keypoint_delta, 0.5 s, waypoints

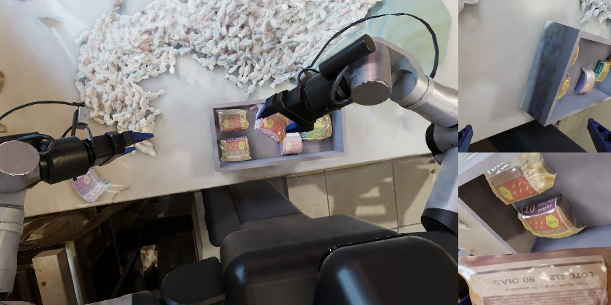R 179 733 -12, -47 82 -31, 85 32 -42, 79. L -162 738 -57, 66 73 17, 63 -66 40, 94. Camera 914, 9 99 -12, 100 -9 0

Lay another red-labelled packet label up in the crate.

R469520419614566512563513596 L438521429438585508403512460
